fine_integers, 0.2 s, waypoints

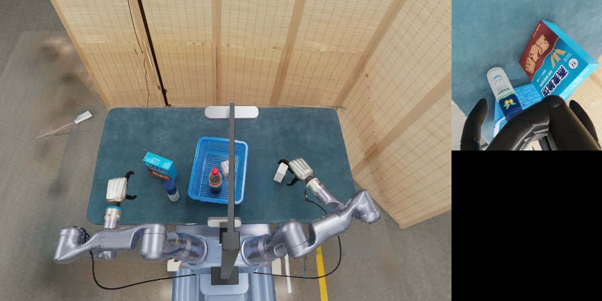R 366 -283 167, -7 74 -67, 87 38 32, 97, tips -42 70 131, -48 152 129, -45 78 79, -57 79 65, -69 78 49. L 284 413 192, 45 -53 -72, 88 11 46, 91, tips 20 72 136, 32 151 136, 36 77 86, 48 79 70, 62 79 57. Camera -173 14 1372, 48 -1 -88, 1 -100 2
36563,-28311,16684,-12334,-21898,-9159,9650,-4180,7028,13095,-4818,15190,12860,-4490,7828,7926,-5691,7898,6461,-6888,7826,4940,28401,41345,19214,17044,16518,-675,9144,2032,7229,13589,3202,15124,13636,3558,7731,8610,4761,7862,6987,6215,7934,5723

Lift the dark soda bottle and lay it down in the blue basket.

37547,-22798,16456,-10649,-21272,-8257,9361,-4181,7026,13097,-4818,15192,12859,-4490,7828,7926,-5691,7898,6461,-6888,7826,4940,28654,39687,17772,16833,16079,-2624,8178,1978,7555,13392,3266,14714,13709,3558,7731,8610,4761,7862,6987,6215,7934,5723
